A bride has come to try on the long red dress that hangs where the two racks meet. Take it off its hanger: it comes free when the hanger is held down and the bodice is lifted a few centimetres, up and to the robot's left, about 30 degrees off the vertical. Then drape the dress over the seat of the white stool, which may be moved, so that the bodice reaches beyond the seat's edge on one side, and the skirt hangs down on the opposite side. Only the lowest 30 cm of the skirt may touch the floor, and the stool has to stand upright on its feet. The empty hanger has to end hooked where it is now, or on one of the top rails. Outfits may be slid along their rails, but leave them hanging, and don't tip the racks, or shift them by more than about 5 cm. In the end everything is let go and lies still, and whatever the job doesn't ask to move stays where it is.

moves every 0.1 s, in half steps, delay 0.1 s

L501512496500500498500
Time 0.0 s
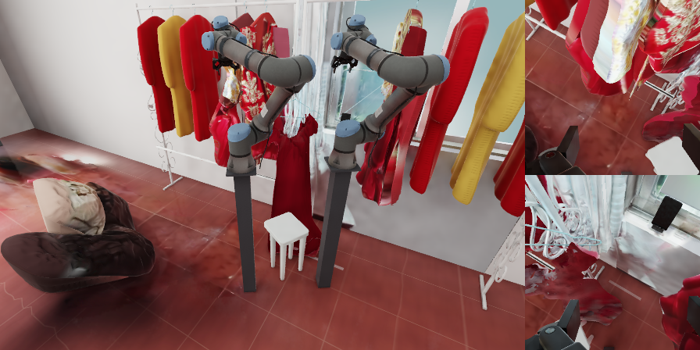C531 R619574662498588548600499506088 L448572652497587549600500505088

L504526491499502496500
L510558480496504489500
L515582472495506485500
L520620459491510477500
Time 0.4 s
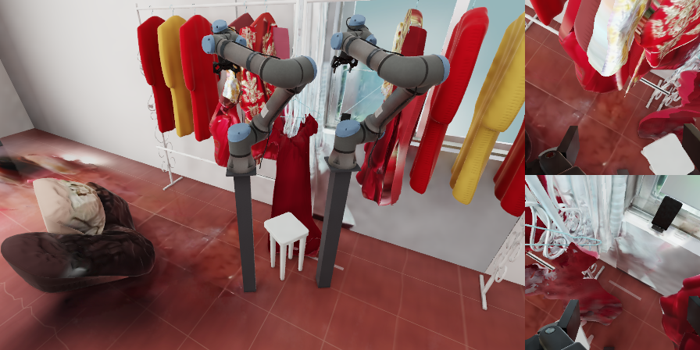C531 R619574662498588548600499506088 L449581649504588547600495503088

L525640452490512473500
L527658443490512469500
L527660443490512469500
L526662446490512469500
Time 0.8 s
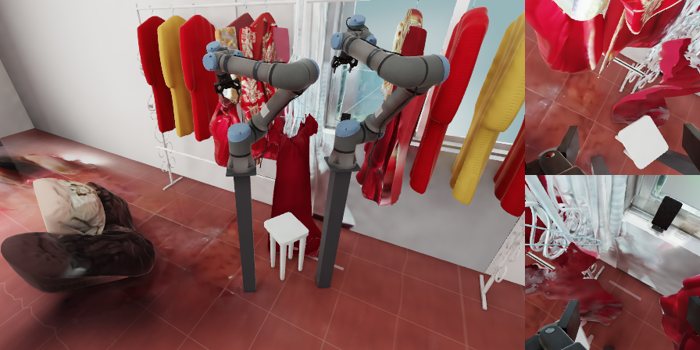C531 R619574662498588548600499506088 L454609640523589540597477496088

L526662450488512470500
L527664454487512468500
L528666457487514468500
L527666464489514468500
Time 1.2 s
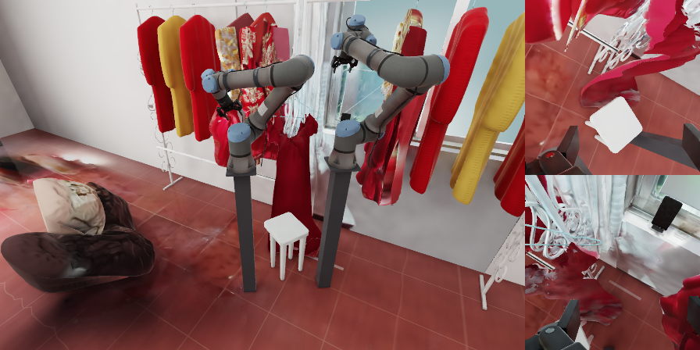C531 R619574662498588548600499506088 L459639631543585531590457491088

L528666468489514468500
L528656476490512469500
L527646480488512472500
L524630487491510475500
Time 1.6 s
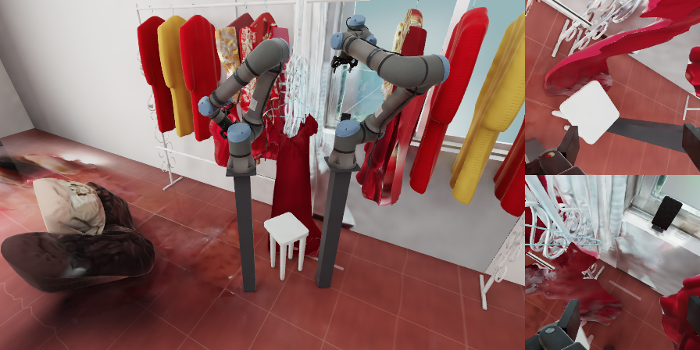C531 R619574662498588548600499506088 L464668626561576521579440488088

L522622489491510475500
L521614494491508477500
L521614494491510477500
L520616496491510477500
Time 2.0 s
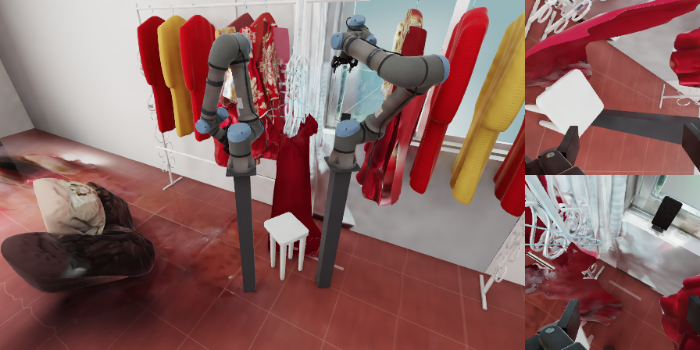C531 R619574662498588548600499506088 L468690625573567513569428487088

L520620496491510475500
L522628496491510475500
L524634495490510473500
L526648497490512471500
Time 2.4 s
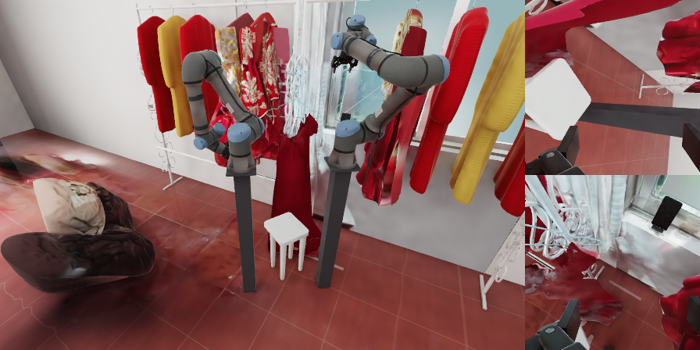C531 R619574662498588548600499506088 L472713624583556504556418487088

L528658496490514469500
L529666500490514469500
L529668502490512469500
L528662506488510472500
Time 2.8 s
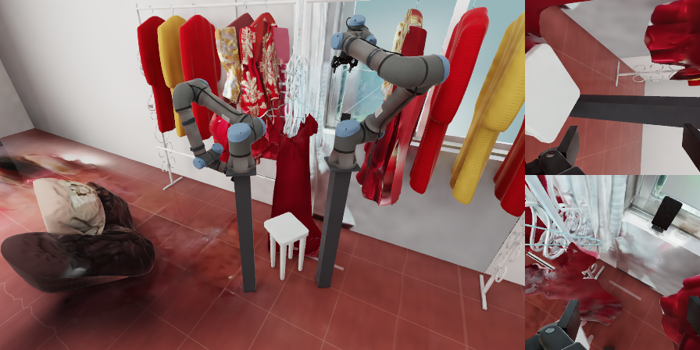C531 R619574662498588548600499506088 L476743624592539494538408490088

L528658506490510473500
L529652510491510475500
L529654512491510475500
L528652515491510475500
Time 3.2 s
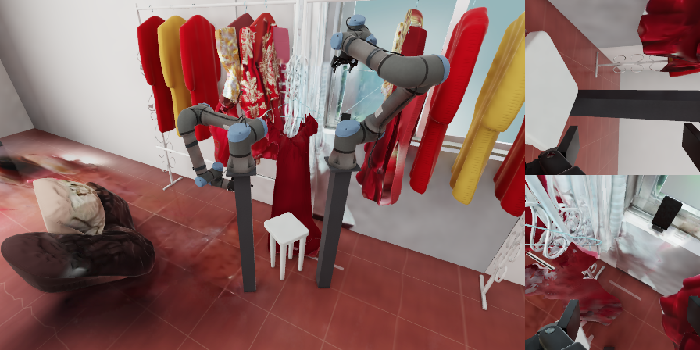C531 R619574662498588548600499506088 L481771626596522486522403494088

L528652515491510477500
L526642515494508479500
L526636515492508479500
L521626514494506483500
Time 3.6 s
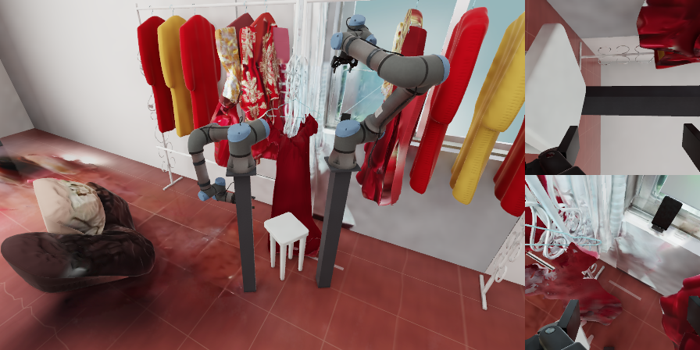C531 R619574662498588548600499506088 L486798629598508480508400498088

L522622510495506485500
L519612504498504490500
L517608503497504495500
L515600501
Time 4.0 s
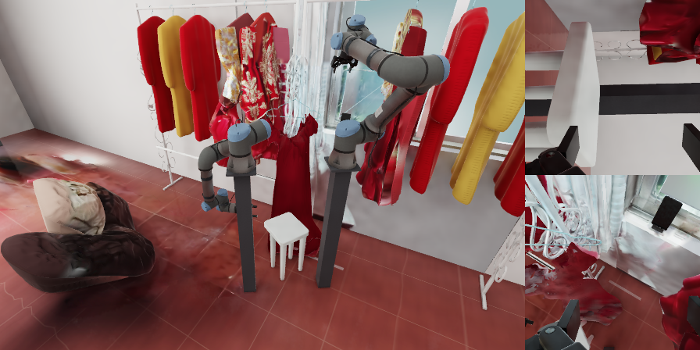C531 R619574662498588548600499506088 L489819631597500476500400500088

L514598499
L512574498
L508552498
L506522499
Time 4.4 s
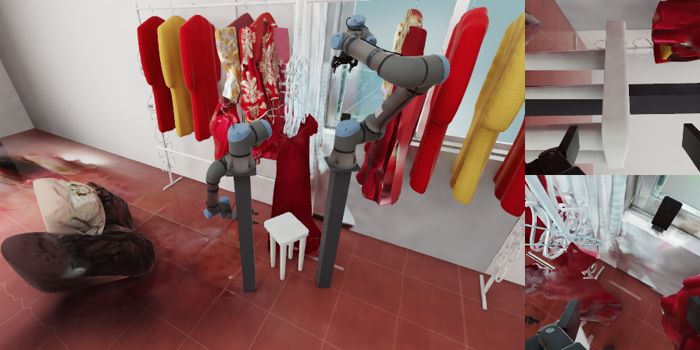C531 R619574662498588548600499506088 L491834631597500476501400501088

L504510499
hold
hold
hold
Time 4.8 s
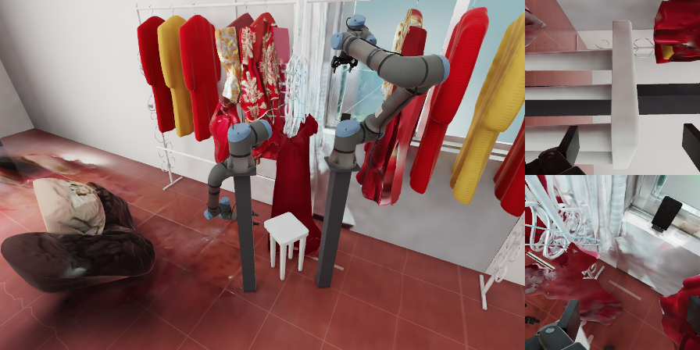C531 R619574662498588548600499506088 L491835631597500476501400501088

hold
L514500497500502498500
L524500497500506500500
L550500494500512500493
L566498492500518500493
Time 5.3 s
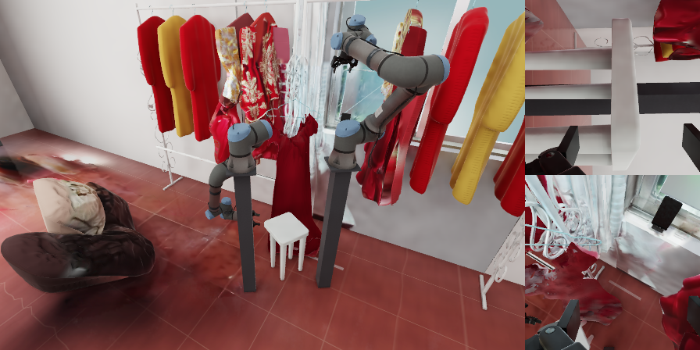C531 R619574662498588548600499506088 L495835630596500473500400501088

L574498493502520500488
L571500489502520500494
L569500486500516500489
L563500489500516500494
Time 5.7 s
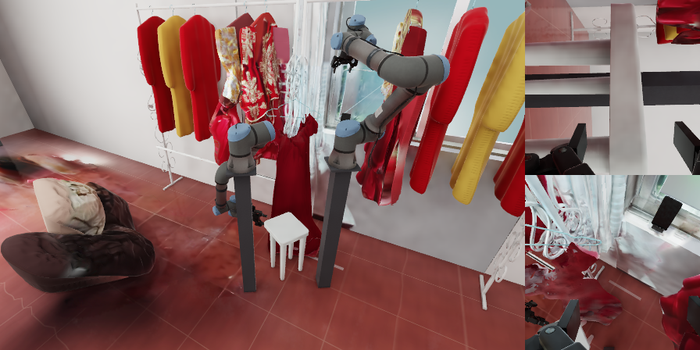C531 R619574662498588548600499506088 L508835628592500461500400500075

L562500483500514500489
L560500484502514500494
L548500486500510500492
L538498494500508500500
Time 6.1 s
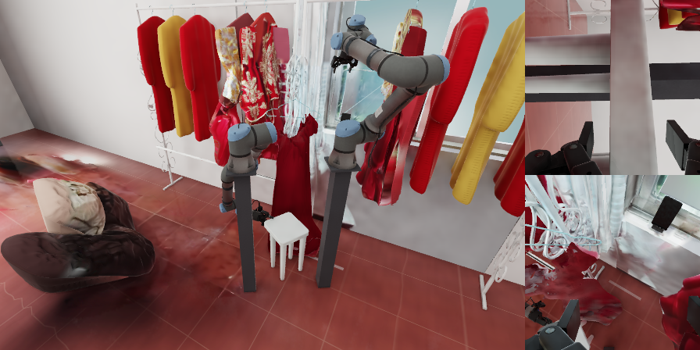C531 R619574662498588548600499506088 L520835625588499453500400501064

L516500499500504502460
L509500496500502500460
L498500502500500500460
L497500505502500500460
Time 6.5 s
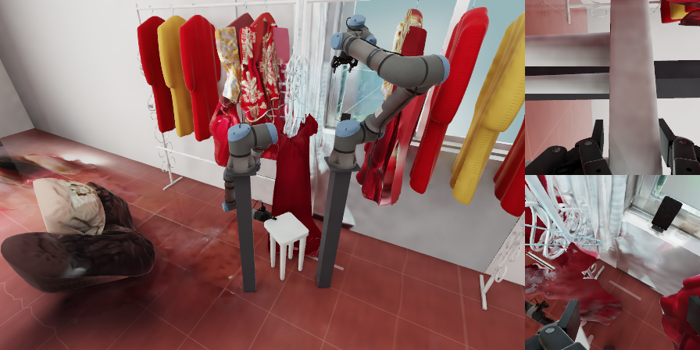C531 R619574662498588548600499506088 L522835625588500452500400501037

L500500500500500500463
L500500500500500500463
L497500505500500500463
hold
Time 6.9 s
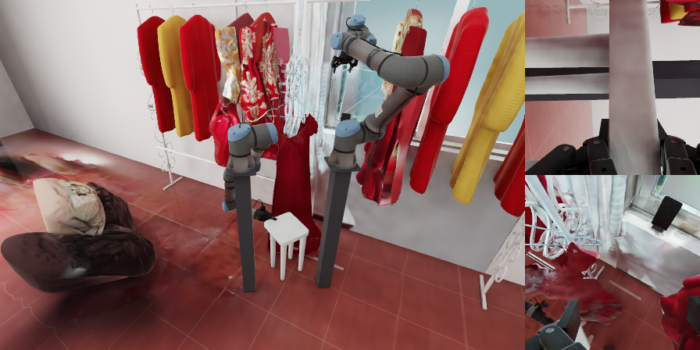C531 R619574662498588548600499506088 L522835625588500452500400501037

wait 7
L500490500
L500480500
L500472502
L499470504
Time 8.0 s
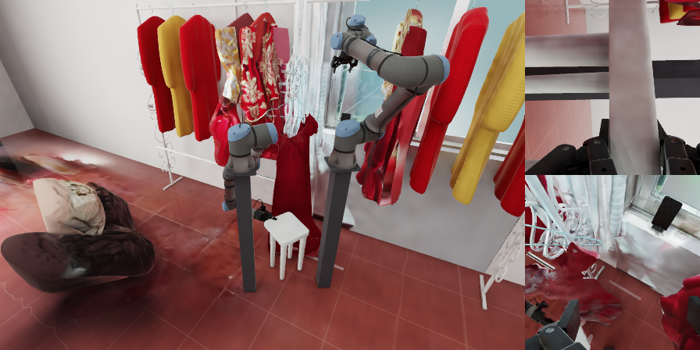C531 R619574662498588548600499506088 L522832624588500452500400501037

L498480502
L498490502
hold
hold
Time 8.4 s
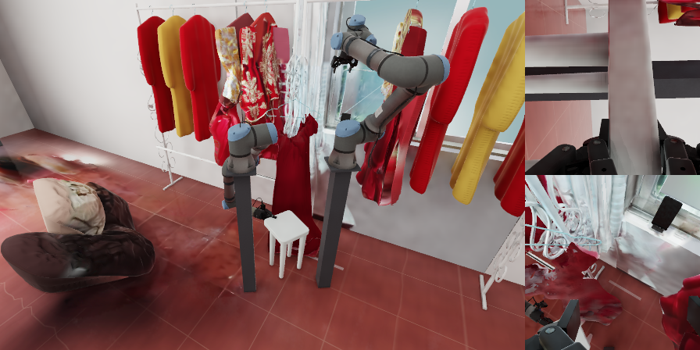C531 R619574662498588548600499506088 L522830625588500452500400501037

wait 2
L487498497500498500490
L473498495500494500490
L434500489500484500490
L408500488500478500490
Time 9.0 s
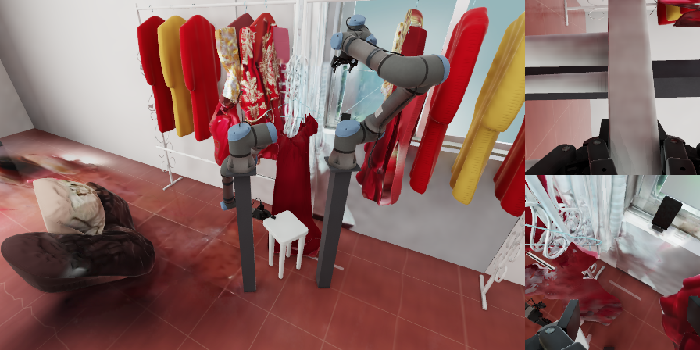C531 R619574662498588548600499506088 L517830623589499455500400501037

L382500484500470500490
L376500485502468502490
L370498486500464502490
L369498488500462500490
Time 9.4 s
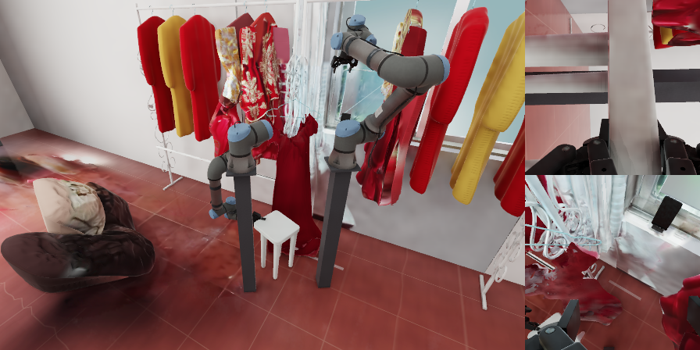C531 R619574662498588548600499506088 L495830620597500474500400500037

L369500488500458500490
L370500486500456500490
L382500482500454500490
L382500484500454500490
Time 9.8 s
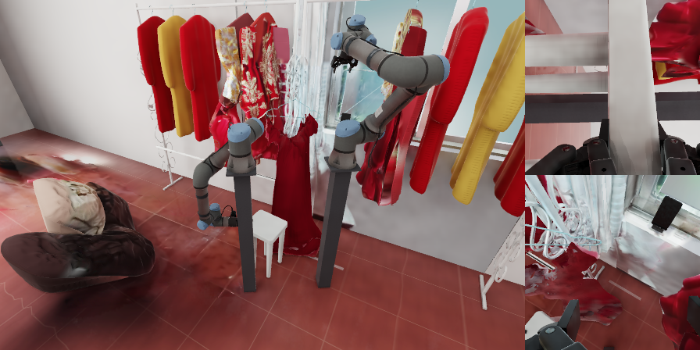C531 R619574662498588548600499506088 L472830617600500501500400501037

L390500484500454500490
L396498483500454500490
L403498483500452500490
L405498483500452500490
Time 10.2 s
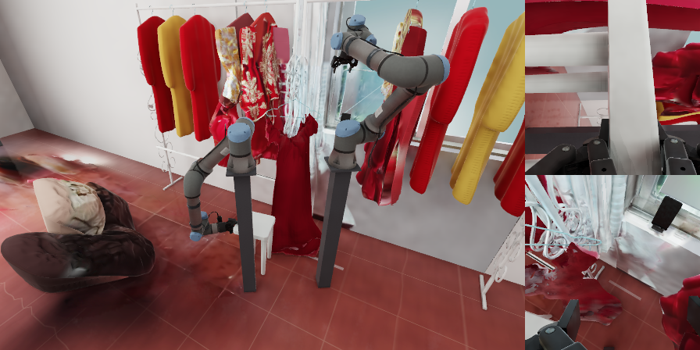C531 R619574662498588548600499506088 L453830614595500531500400500037

L407500487500452500490
L409500486500454500490
L416500487500454500490
L423498485500454498490
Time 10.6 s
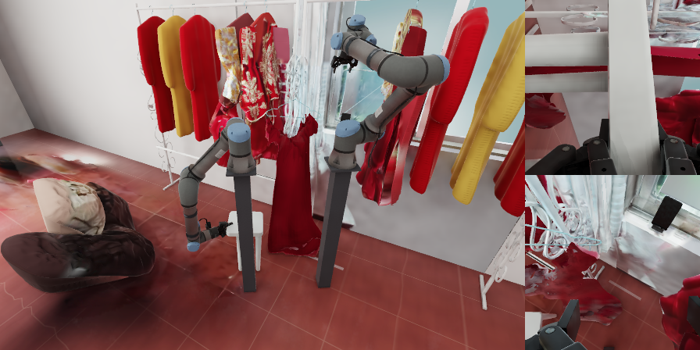C531 R619574662498588548600499506088 L436830611582500557500400500037

L430498486500452498490
L434500485500452500490
L438500488500452500490
L436500489500452500490
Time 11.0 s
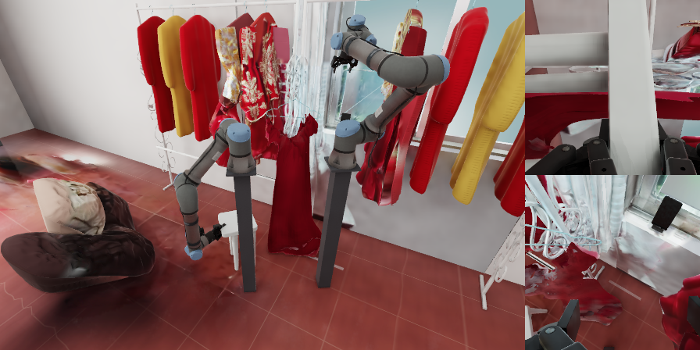C531 R619574662498588548600499506088 L424830609561500579499400500037

L434500489500452500490
L437500491500454500490
L436500495500454500490
L436500497500454500490
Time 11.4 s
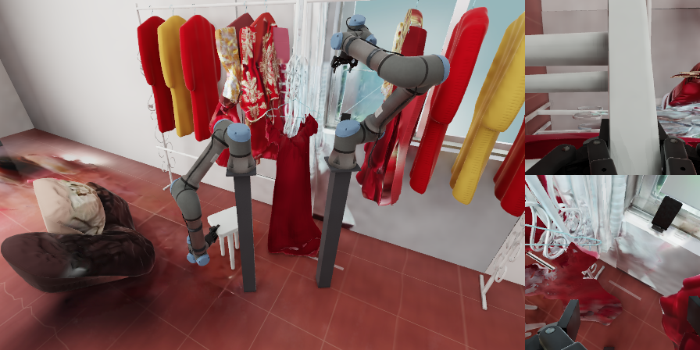C531 R619574662498588548600499506088 L412830607535500594499400500037

L436500499500452500490
L439500500500452500490
L447500503500452500490
L455500501500452500490
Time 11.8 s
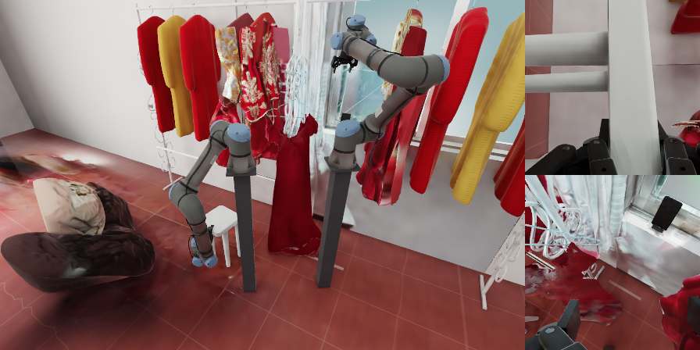C531 R619574662498588548600499506088 L401830607505500600500400500037

L467500499500454500490
L473500497500454500490
L480500500500454500490
L484498501500452500490
